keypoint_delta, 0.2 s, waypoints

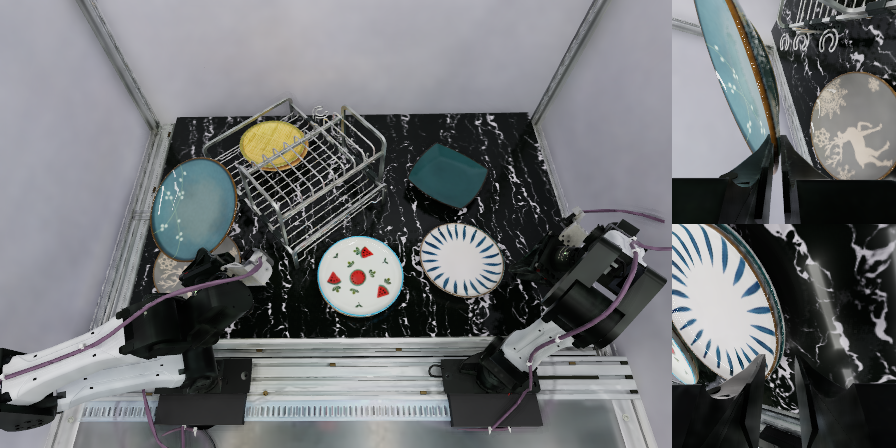R 417 897 400, -39 80 45, 75 56 -35, 20. L -259 715 354, -4 29 96, 48 85 -23, 5. Camera 963, -1 86 50, 100 1 0

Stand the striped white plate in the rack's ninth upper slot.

R492497496495503489486499491 L487553500467504496475509493
